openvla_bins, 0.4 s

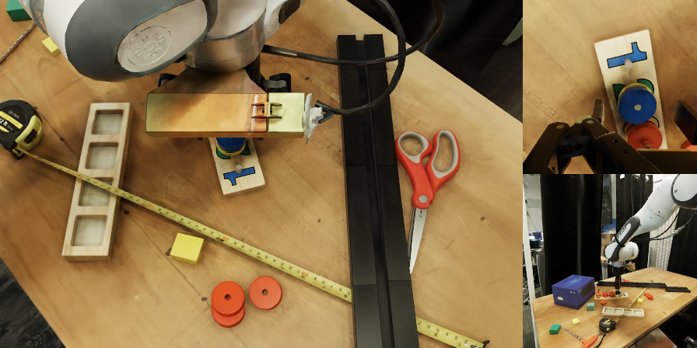R -38 -50 616, 1 46 89, -100 0 1, 64. Camera 568, -2 -46 -89

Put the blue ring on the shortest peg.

128 129 130 128 128 128 204
